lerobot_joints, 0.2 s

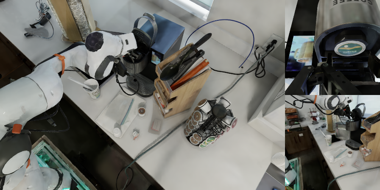R joints -18 2 24 -115 -1 157 0, 711 64 314, 63 7 -77, -9 100 2, 63. Camera 263 -377 1056, 35 30 -89, 65 -76 0
{"j1.pos": -18.5, "j2.pos": 2.3, "j3.pos": 23.8, "j4.pos": -115.1, "j5.pos": -0.6, "j6.pos": 157.4, "j7.pos": -0.3, "grip.pos": 71}

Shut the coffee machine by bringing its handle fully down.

{"j1.pos": -18.6, "j2.pos": -4.5, "j3.pos": 23.4, "j4.pos": -114.9, "j5.pos": 4.5, "j6.pos": 151.3, "j7.pos": -4.0, "grip.pos": 72}
